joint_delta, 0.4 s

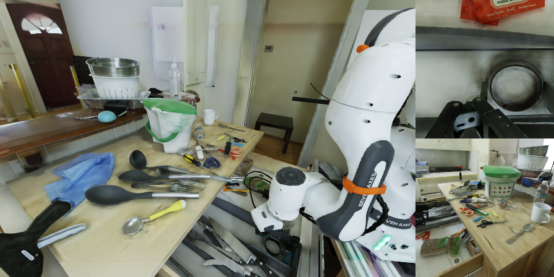R joints 33 22 -10 -158 2 173 -51, 317 114 -170, -9 -10 -99, -95 30 5, 66. Camera 473 542 440, 22 -87 -44, -96 -27 5

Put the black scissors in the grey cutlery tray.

R485498509497477504516509
